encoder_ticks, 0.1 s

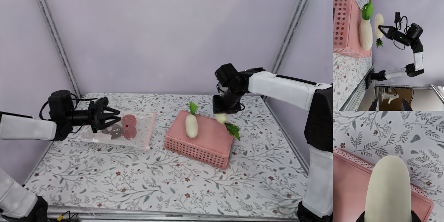R joints 26 111 95 -50 8 22, 426 -211 154, 43 7 -90, 5 -100 -5, 45. L joints -6 89 39 38 73 -80, 314 200 225, 16 -99 -6, 2 -6 100, 26. Camera -181 6 668, 76 2 -64, 2 -100 -1
2348,3310,3134,1480,2134,2302,45,1977,3061,2491,2483,2882,1134,26

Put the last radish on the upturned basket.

2407,3298,3112,1450,2179,2383,39,1977,3061,2491,2483,2882,1134,26
